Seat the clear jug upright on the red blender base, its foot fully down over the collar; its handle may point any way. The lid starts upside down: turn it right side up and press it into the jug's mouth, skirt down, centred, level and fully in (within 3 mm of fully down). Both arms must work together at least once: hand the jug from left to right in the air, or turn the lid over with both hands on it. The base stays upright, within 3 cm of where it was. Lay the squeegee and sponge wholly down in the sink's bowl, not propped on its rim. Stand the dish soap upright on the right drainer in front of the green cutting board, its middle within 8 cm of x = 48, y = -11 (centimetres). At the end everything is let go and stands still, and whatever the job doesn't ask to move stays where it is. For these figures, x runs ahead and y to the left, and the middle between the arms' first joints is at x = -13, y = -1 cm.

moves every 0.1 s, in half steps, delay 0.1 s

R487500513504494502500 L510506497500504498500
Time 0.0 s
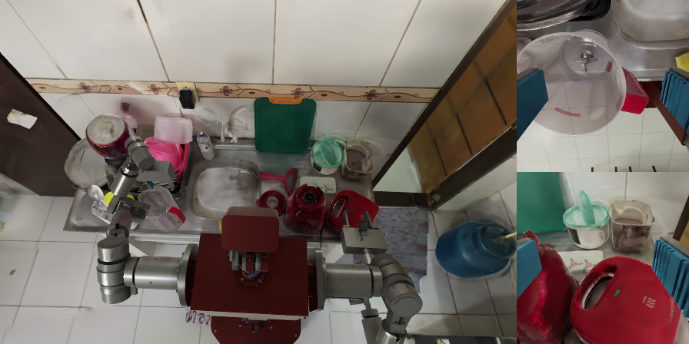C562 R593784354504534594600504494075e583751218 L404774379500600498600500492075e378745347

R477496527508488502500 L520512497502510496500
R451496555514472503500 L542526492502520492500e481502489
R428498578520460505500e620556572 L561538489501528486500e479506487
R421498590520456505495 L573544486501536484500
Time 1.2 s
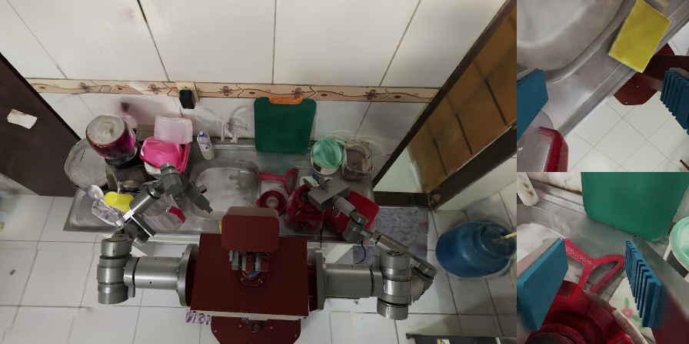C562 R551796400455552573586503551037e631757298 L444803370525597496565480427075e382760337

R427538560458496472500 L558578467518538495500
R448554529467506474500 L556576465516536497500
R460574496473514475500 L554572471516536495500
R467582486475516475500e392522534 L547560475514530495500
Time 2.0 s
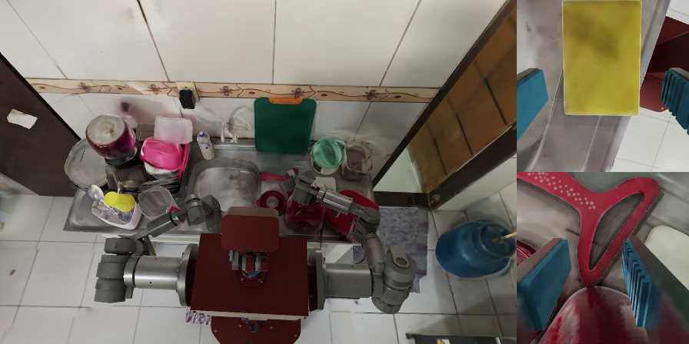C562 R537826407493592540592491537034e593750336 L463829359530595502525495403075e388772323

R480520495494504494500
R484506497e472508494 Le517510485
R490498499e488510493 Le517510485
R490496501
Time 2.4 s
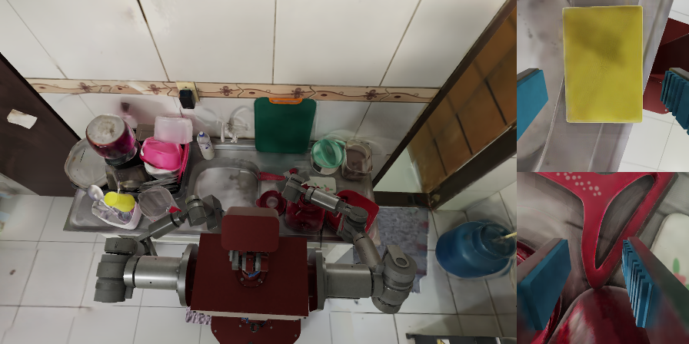C562 R535830406499594535593488534034e583750337 L464829359531595503524495403075e390773321

R492498500
R492498498
R492496498
R494498500
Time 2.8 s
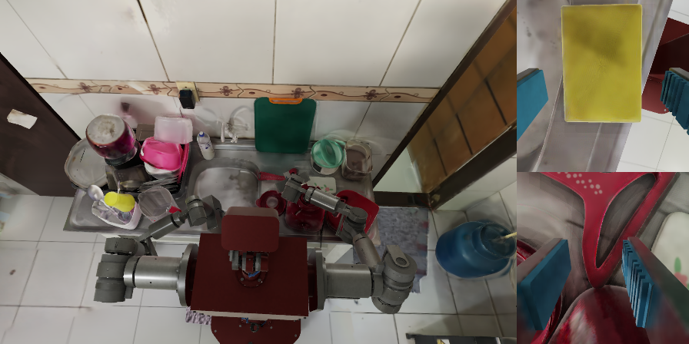C562 R535830406499594535593488535034e583751337 L464829359531595503524495403075e390773321

hold
hold
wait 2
R498506504 L502508500
R496514506 L504516500
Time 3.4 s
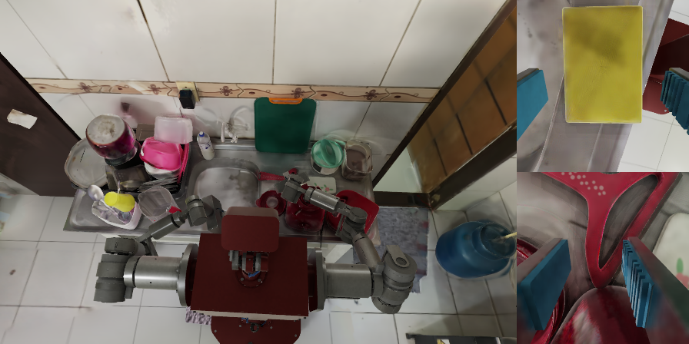C562 R534830406499593535593488535034e582751337 L464829359531595503524495403075e391774320

R491528511 L508530502502498500500
R489538515 L512540501e522518469
R493536514 L510540501502498500500e524516471
R495532512 L510534501
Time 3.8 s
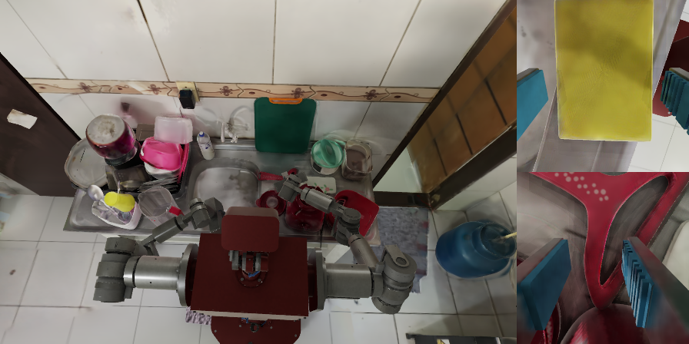C562 R533836409499593536593488535034e576751336 L465836359531595505525497403075e393776317

R494526508 L510526501
R496520508 L508522502
R498512504 L504514500
R498506500 L504506500e515506487
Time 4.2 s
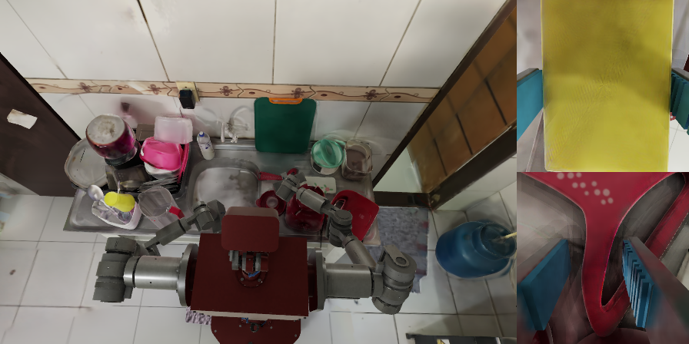C562 R533842411499593536593488535034e570751335 L467842360531595505525497403075e395777315

R498504502500500500466 L502504500500500500488e515506485
R498502502500500500466 L502502500500498500488
R498500500500500500483 L500502500500500500495
R500500500500500500483
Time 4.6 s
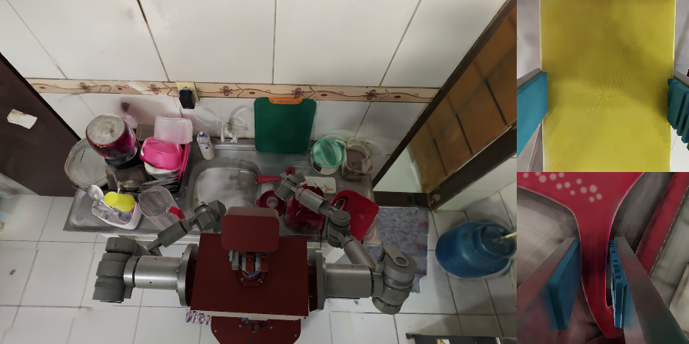C562 R532842412499593536593488534018e568751334 L468842360531595506526497403065e397778313

R500502500500500500483
hold
hold
hold
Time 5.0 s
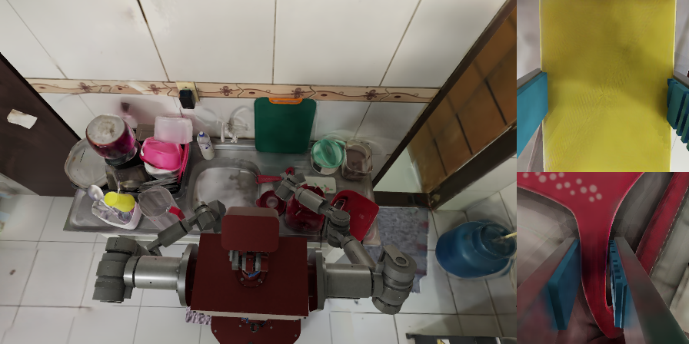C562 R532842412499593536593488534018e568751334 L468842360531595506526497403065e397778313

R500496500 L500488502
R500494500 L500478504
R500488502 L501464516500496500500
R498480502 L502448528500492500500
R498470504 L500476570502468500500
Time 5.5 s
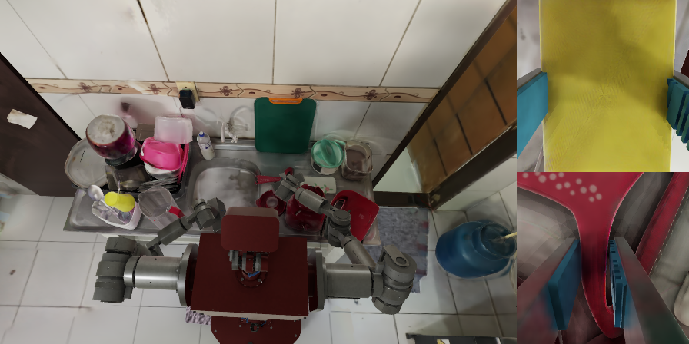C562 R531841411498594535593489535018e569751335 L467837362530595506527497404065e398777315

R500466506 L496512606502446500500
R498464504500498500490 L493528619504440502500
R494462502502496500490 L494538616504438502500
R482460497504486502490 L498556580504460500500
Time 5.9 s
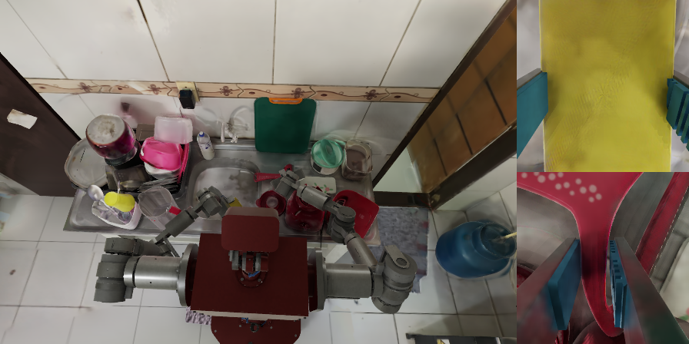C562 R530834412497594535592489537018e573749337 L466840383525595518562499422065e406775320

R471460492506478502490 L498576542502484500500
R461460488508472504490 L501586524e507488524
R455458484510466503490 L499592514e508484530
R461464484508472504490 L503578516
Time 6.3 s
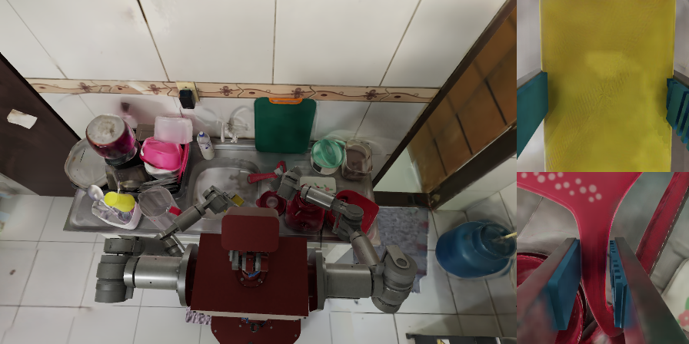C562 R522825409489591539584488552018e579748338 L466857393522595522573499431065e412773324

R471474488506478504490 L499574512
R479482491504484502490 L500548508
R488490497504492500490 L500526506
R496496500 L502512504500502500509
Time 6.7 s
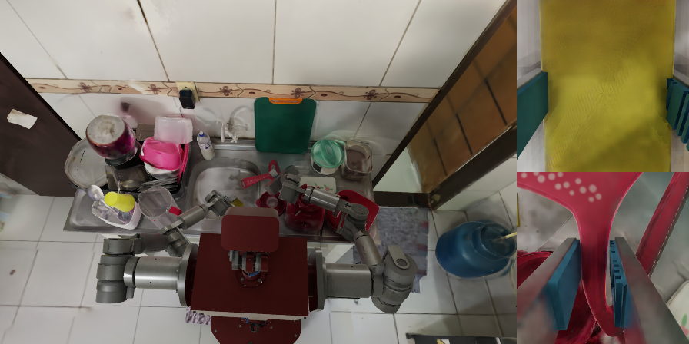C562 R517820407481589541576487564018e583748339 L465870395521595522573500431065e416769329

R500498500 L502504502500500500509
Le492496508
Le490496509
hold
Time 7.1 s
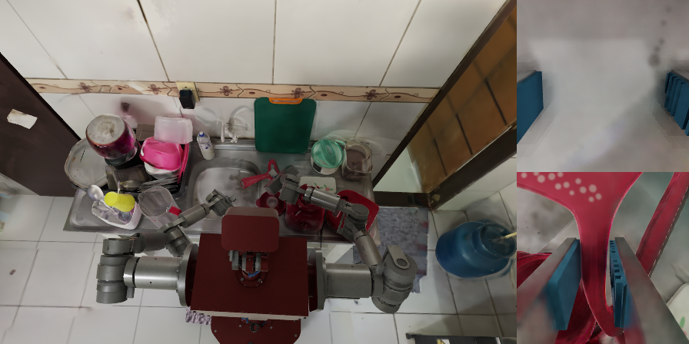C562 R516819407481589541575486565018e584748339 L466871395522595522573499431073e417768331

hold
hold
hold
hold
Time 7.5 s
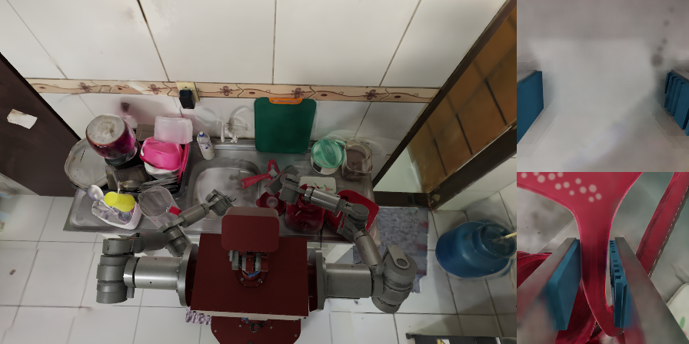C562 R516819407481589541575486565018e584748339 L466871395522595523573500431073e417768331

hold
hold
L500486498
L500472496
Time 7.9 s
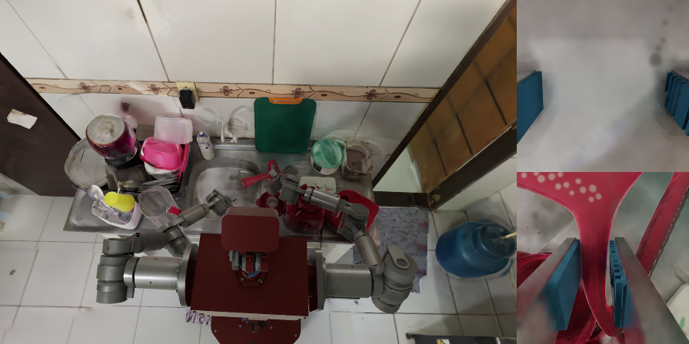C562 R516819407481589541575486565018e584748339 L466870395522595523573499431073e416768331

L499446488
L499420486
L497412484
L499404488500502500500e464500502
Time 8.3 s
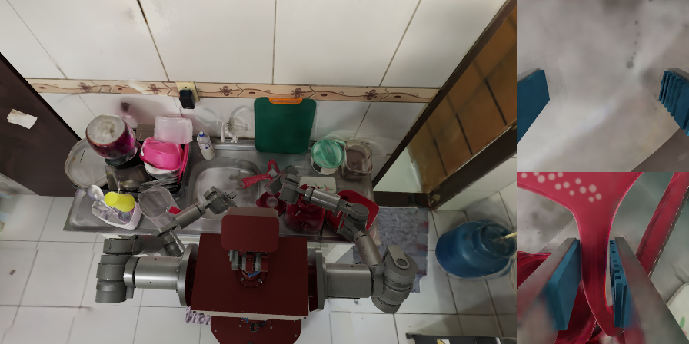C562 R516819407481589541575486565018e584748339 L467856394523595523573499431073e409771328

L506400494504512498500e461492514
L512402501508522496500
L527394525517538487500
L538390538523554483500
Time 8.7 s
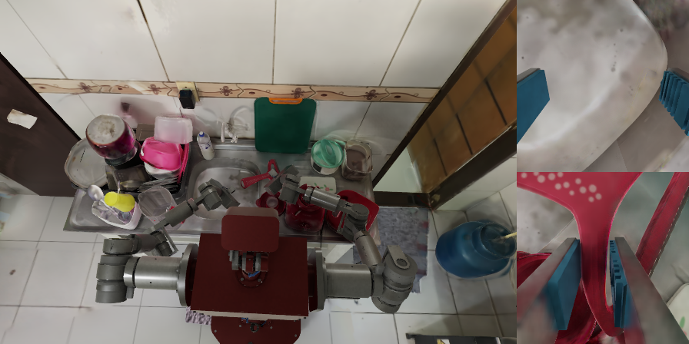C562 R516819407481589541575486565018e584748339 L469835393529593524563501422073e402769330

L536402538523550483500
L532412536519542485500
L521440525514528491500
L513464513508516494500
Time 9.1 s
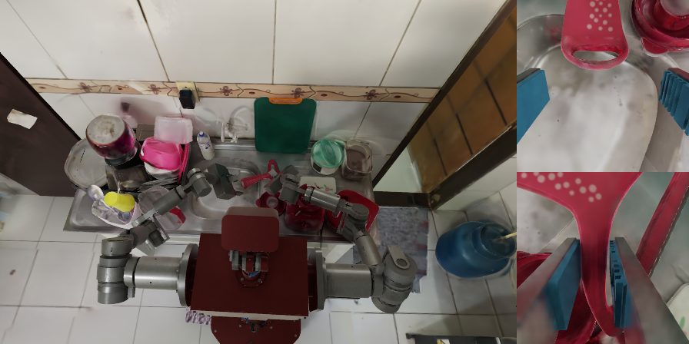C562 R516819407481589541575486565018e584748339 L476815401548584525533509406073e395763338

L504486504502508496500
L502496500
hold
hold
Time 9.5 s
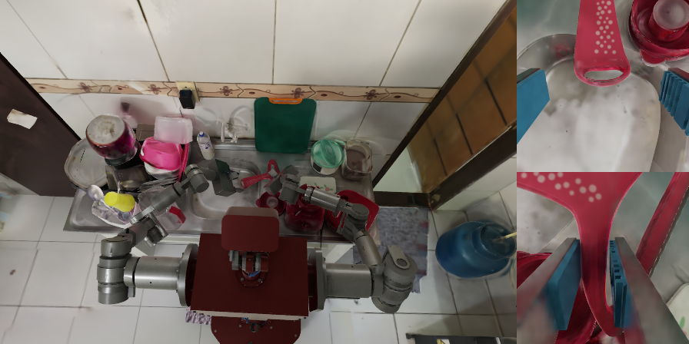C562 R516819407481589541575486565018e584748339 L477812402551583523528510404073e394761340

hold
L504506504
L508514506502500500500
L517524509504498500500
L521532515
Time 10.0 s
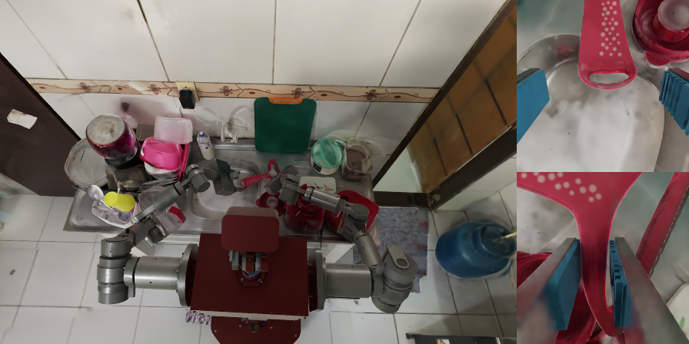C562 R516819407481589541575486565018e584748339 L478813403551583525529511405073e395761340

L521532513
L521526511502500500500
L516522507
L512518505
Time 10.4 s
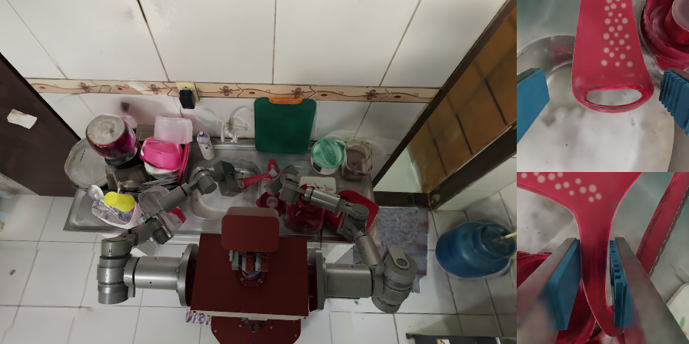C562 R516819407481589541575486565018e584748339 L483820406551582526529512405073e399762339

L508512504
L506506502
L504502502500500500460
L502502500500500500460
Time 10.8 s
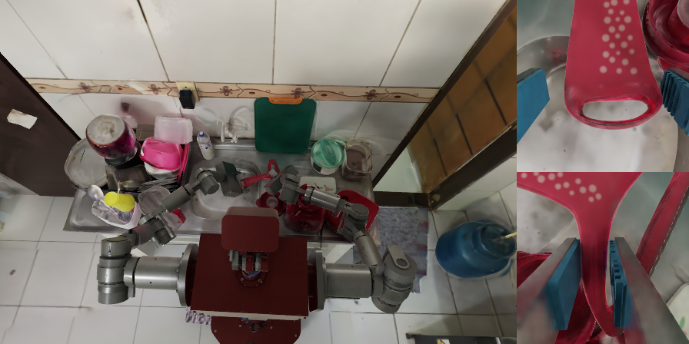C562 R516819407481589541575486564018e584748339 L484823406551582526529512405062e401762339

L502500500500500500460
L500500500500500500460
L500500500502500500460
L500500500502500500460
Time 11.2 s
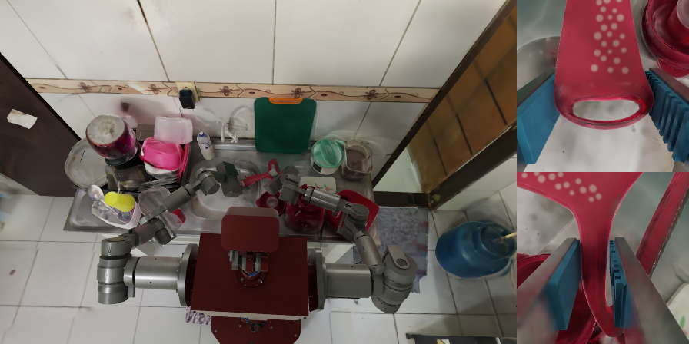C562 R517819407481589542576486564018e584748339 L485823406551582526529512405050e402762339

hold
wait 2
R500500500500500500517
R500500500500500500517
R498500500498502502508
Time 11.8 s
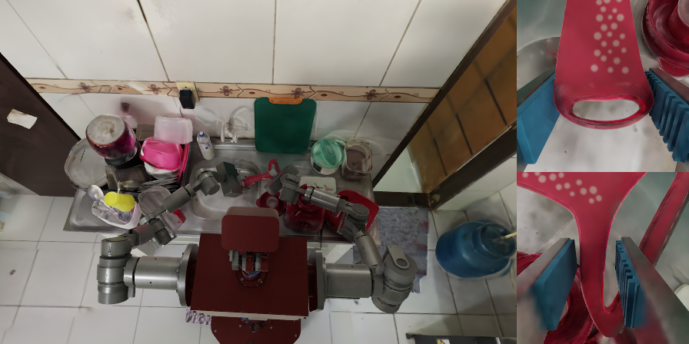C562 R517819407481589542575486565030e584748339 L484823406550582526529513405050e402763339

hold
hold
hold
R504486494
R507472486
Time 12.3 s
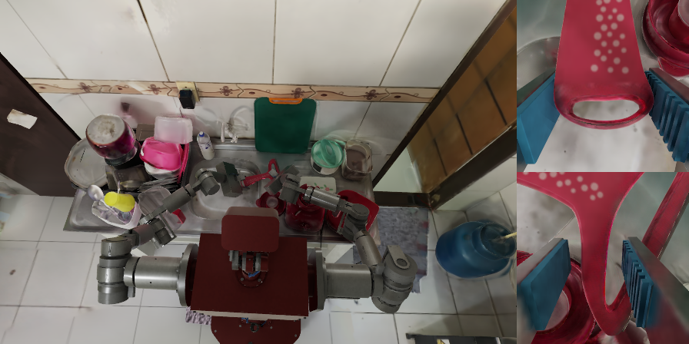C562 R516818407480589541575487565034e585748339 L484823406550582526529512405050e402763339

R515450477506500504500
R524432471512504507500
R541426472529510520500 L488506499498492500490
R555432473542514532500 L478510495496482500490
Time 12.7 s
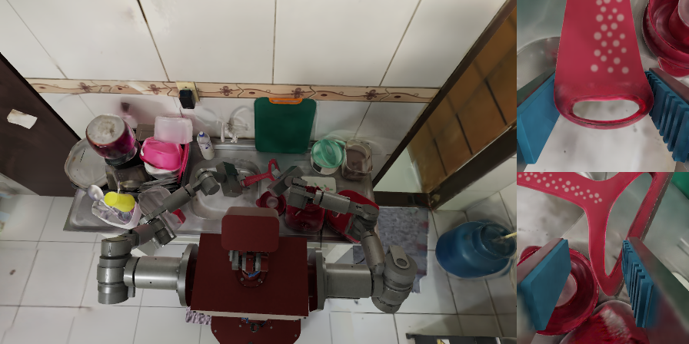C562 R520806402476584549577486562034e595750335 L484823406550582527530512406050e401763338

R558432471548514535500e601582374 L455524488494462498490
R564436468550516535500e586578349 L435534484494444498490
R560438463546514538515 L423542478492438500490
R556438459544510536515 L423540478490436499490
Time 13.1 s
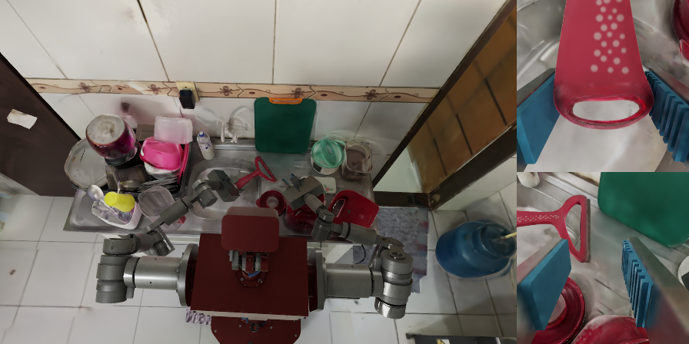C562 R532791396465553577587489547039e615764310 L473828404540583538560508420050e400771327

R543436442534494536515 L423540478490436499490
R532432422526478535511 L423542476492436498490
R504438428517462525500 L437550481494446498490
R480454429509450518500 L447558487494454498490
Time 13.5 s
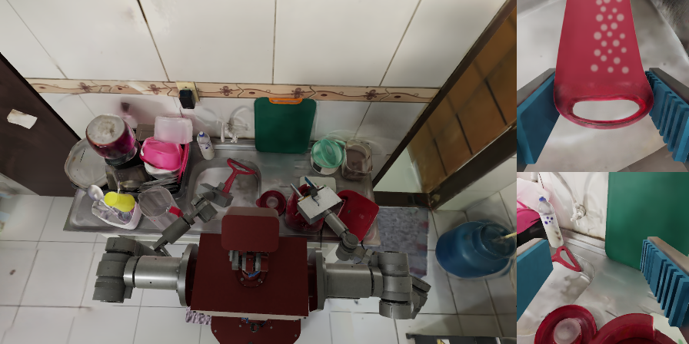C562 R539775383447521582584502554059e629764282 L457837400521585548590502457050e404778312

R443470451502444506500 L470572494494472498490
R416484473502440492500 L488586501496488500490
R417490485501446490500 L492590506498490500490
R427488492503454490500 L494590504498492500490
